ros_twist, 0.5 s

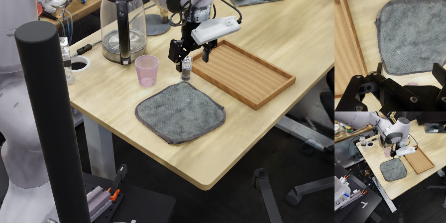R 495 -226 136, -1 2 -100, -80 60 2, 89. Camera -594 -544 969, 70 25 -66, 34 -94 0

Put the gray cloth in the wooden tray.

twist: {linear: {x: 0.008, y: -0.030, z: -0.033}, angular: {x: -0.01, y: -0.01, z: 0.11}}
gripper: {position: 0.089}
